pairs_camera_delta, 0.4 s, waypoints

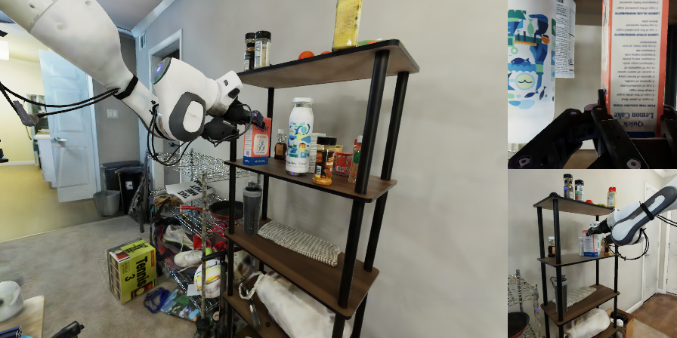R 14 -152 705, 63 18 75, -74 -15 66, 36. Camera 167, 4 -98 -22

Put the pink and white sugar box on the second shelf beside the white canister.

position x=+51 y=-11 z=+59 rotation rx=+1.9 ry=+0.3 rz=-0.2 grip=-36
